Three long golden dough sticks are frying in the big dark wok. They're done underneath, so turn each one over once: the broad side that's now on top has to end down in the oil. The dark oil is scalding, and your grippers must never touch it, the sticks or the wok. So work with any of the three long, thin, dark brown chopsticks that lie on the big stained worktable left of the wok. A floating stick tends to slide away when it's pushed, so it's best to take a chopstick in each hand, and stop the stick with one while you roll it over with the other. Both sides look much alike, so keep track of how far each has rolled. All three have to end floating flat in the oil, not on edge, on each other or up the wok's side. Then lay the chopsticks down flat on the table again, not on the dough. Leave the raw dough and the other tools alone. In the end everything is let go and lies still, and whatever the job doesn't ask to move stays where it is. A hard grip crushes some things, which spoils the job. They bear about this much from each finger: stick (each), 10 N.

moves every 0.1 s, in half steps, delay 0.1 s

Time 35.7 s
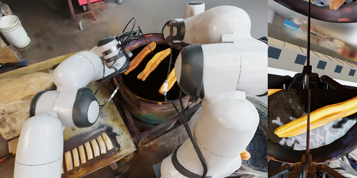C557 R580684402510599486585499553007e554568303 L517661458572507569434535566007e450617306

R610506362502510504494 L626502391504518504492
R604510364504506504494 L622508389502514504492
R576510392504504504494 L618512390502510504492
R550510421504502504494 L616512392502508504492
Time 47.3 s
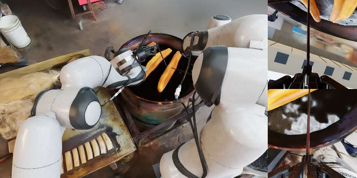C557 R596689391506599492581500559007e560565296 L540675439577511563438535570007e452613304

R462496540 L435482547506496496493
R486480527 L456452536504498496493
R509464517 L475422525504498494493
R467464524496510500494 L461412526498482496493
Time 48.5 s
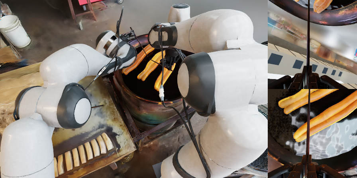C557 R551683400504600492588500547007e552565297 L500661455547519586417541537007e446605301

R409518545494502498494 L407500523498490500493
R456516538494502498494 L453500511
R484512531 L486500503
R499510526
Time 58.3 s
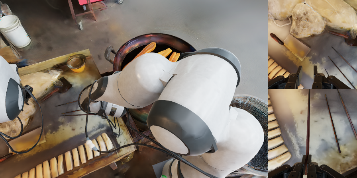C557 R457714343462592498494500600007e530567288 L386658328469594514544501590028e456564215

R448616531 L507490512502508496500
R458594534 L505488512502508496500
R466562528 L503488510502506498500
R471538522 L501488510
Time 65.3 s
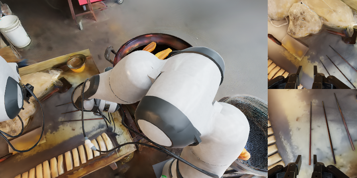C557 R449711348461592497493500600029e527569290 L387657329471594516547500588028e456564214

done
